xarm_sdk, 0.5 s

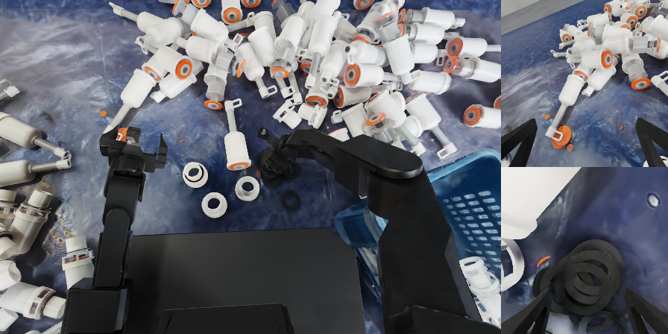R 432 -148 44, 3 26 -97, 80 -59 -13, 72. L 435 224 286, 92 0 -39, -12 -95 -29, 99. Camera 162 -11 955, 26 -6 -96, -4 -100 5
right.set_servo_cartesian([431.8, -148.4, 44.2, -172.0, -12.8, 52.0])
right.set_gripper_position(611)
left.set_servo_cartesian([435.4, 224.1, 285.7, -143.8, -61.0, -39.7])
left.set_gripper_position(845)

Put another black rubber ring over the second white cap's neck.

right.set_servo_cartesian([426.8, -148.2, 49.0, -175.1, -2.1, 34.1])
right.set_gripper_position(612)
